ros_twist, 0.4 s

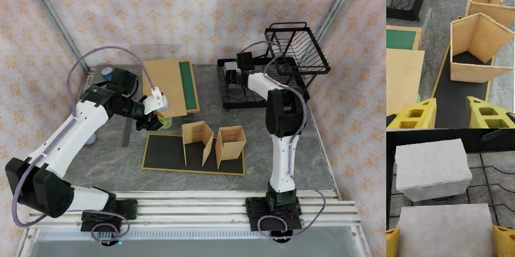R 587 -236 83, 69 -4 -72, -6 -100 1, 79. L 261 95 231, 12 -69 -71, -98 -19 2, 30. Camera -131 -2 854, 49 -1 -87, -2 -100 0

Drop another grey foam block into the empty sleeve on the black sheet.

right_twist: {linear: {x: -0.069, y: -0.001, z: 0.164}, angular: {x: 0.00, y: -0.01, z: 0.00}}
right_gripper: {position: 0.076}
left_twist: {linear: {x: 0.000, y: 0.000, z: 0.000}, angular: {x: 0.00, y: 0.00, z: 0.00}}
left_gripper: {position: 0.031}
